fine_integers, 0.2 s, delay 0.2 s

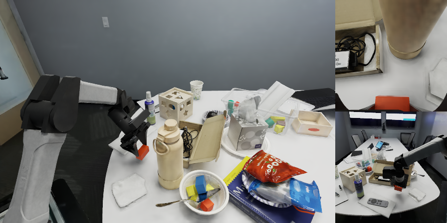R 407 136 67, 26 -58 -77, -95 -32 -8, 55. Camera 123 -333 569, 59 62 -52, 70 -71 -4
40691,13599,6682,21503,-15957,8383,5488

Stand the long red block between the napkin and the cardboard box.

41841,14786,4118,21691,-15361,8308,4918
